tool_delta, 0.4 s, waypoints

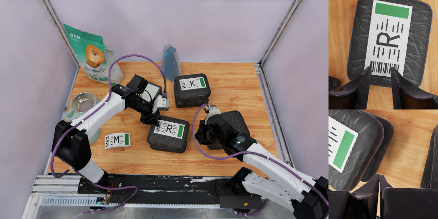R 134 825 353, -43 68 60, 90 34 25, 0. L -38 789 408, 74 66 -13, -11 -7 -99, 30. Camera 947, -1 86 51, 100 1 0

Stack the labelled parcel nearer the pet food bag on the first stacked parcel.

R500500500500500500500 L461499469501518486470
